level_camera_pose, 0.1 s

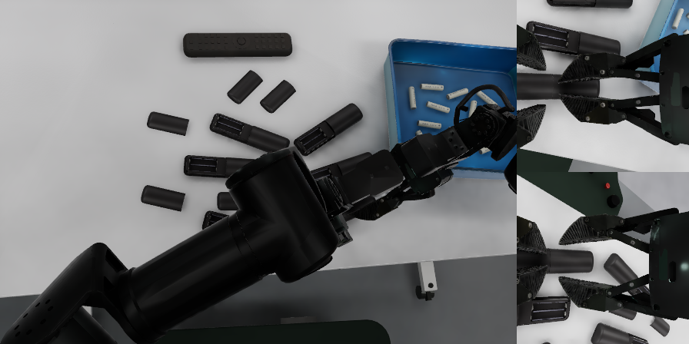R 279 841 234, -55 79 -28, -46 -1 89, 14. L 247 845 220, 42 88 21, 44 0 -90, 43. Camera 872, 14 94 32, 99 -14 0
R570710309445579472454499589014 L562711305542588521544500410043

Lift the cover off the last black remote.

R571713308445579472455500589014 L561713305542589521544500410025
